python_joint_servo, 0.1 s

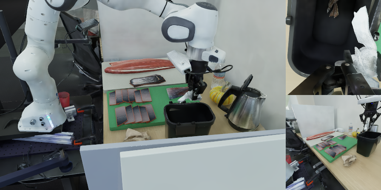R joints -9 21 -14 -94 7 115 -32, 617 -241 217, -1 0 -100, -10 100 0, 32. Camera 285 -944 741, 15 81 -57, 98 -18 0
arm.servo_j([-0.160, 0.374, -0.251, -1.635, 0.128, 2.010, -0.565])
arm.gripper.move(0.032)

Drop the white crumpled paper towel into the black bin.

arm.servo_j([-0.174, 0.380, -0.258, -1.627, 0.130, 2.010, -0.587])
arm.gripper.move(0.000)
